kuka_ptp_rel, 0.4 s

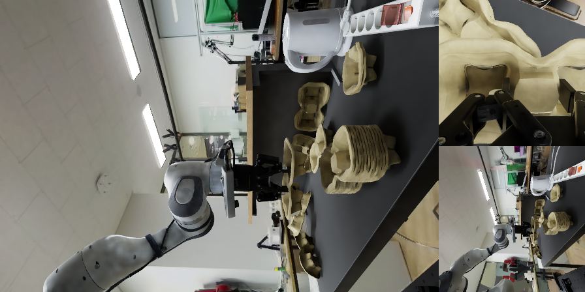R joints -47 -7 42 -148 4 139 -27, 416 -46 180, -7 -4 -100, -31 95 -1, 57. Camera -30 -588 298, 73 68 11, 7 9 -99

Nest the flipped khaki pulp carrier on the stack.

PTP_REL {A1 -7.83, A2 3.52, A3 -1.31, A4 1.67, A5 -2.19, A6 -0.84, A7 20.30}
GRIP(17.2)
